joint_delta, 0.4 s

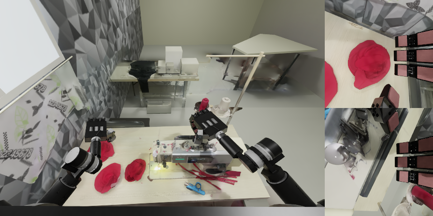R joints 127 -68 -125 -100 8 36 19, 578 -193 239, 21 82 -53, 88 -39 -26, 44, tips -26 91 161, -30 136 164, -36 158 140, -33 178 114. L joints 59 77 124 86 45 -56 130, 624 392 144, 64 -44 -63, -44 -88 17, 42, tips -22 -99 157, -31 -140 156, -36 -161 132, -36 -179 105. Torso joints 13. Base. Camera 107 0 883, 73 1 -68, 0 -100 -1

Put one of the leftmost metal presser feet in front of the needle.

R446451534485389512510485t502501499i496486487m496485487r496485488 L500500500500500500500499t499500500i500500500m500500500r500500500
